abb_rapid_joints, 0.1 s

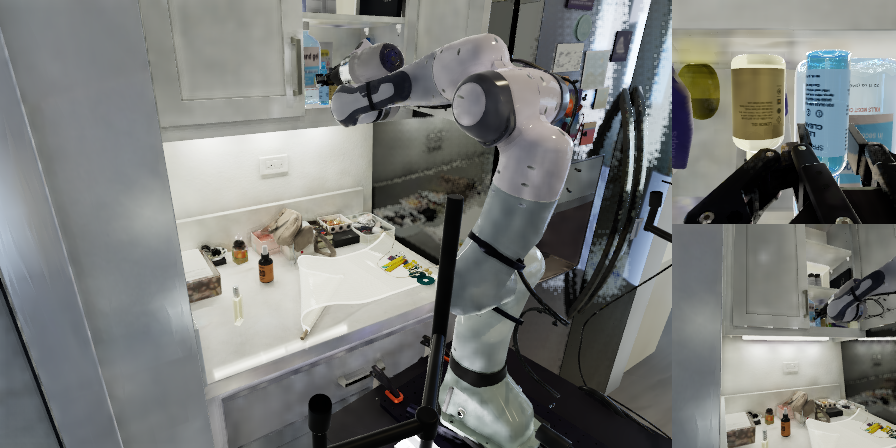R joints -4 -10 -5 -117 -5 185 2, 692 -100 599, 97 -13 -21, 13 99 0, 30. Camera -361 667 678, 73 -56 -39, -61 -79 0
MoveAbsJ [-3.9,-10.1,-4.5,-116.9,-5.0,184.7,1.7], vmax, fine, tool0;
g_MoveTo 30.1;

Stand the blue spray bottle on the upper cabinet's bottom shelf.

MoveAbsJ [-5.1,-9.4,-3.5,-117.2,-5.4,185.6,2.6], vmax, fine, tool0;
g_MoveTo 0.0;
